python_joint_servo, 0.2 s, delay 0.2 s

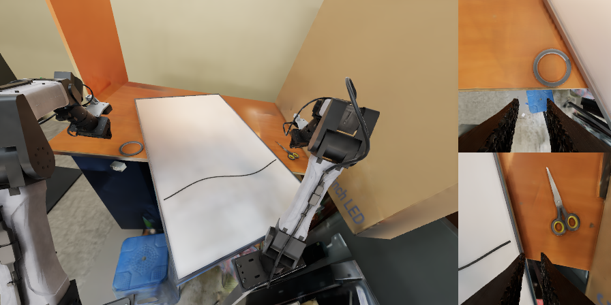R joints -44 119 102 -56 -13 -35, 366 -529 118, 36 -3 -93, -13 -99 -2, 22. L joints 3 129 114 -49 11 20, 544 226 116, 44 -17 -88, -34 -94 1, 37. Camera -77 15 566, 67 -34 -66, -33 -93 16
right.servo_j([-0.771, 2.082, 1.786, -0.976, -0.233, -0.607])
right.gripper.move(0.022)
left.servo_j([0.053, 2.257, 1.997, -0.858, 0.187, 0.345])
left.gripper.move(0.037)

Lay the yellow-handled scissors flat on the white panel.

right.servo_j([-0.801, 2.302, 1.918, -0.879, -0.253, -0.648])
right.gripper.move(0.021)
left.servo_j([0.033, 2.543, 2.261, -0.808, 0.250, 0.420])
left.gripper.move(0.036)
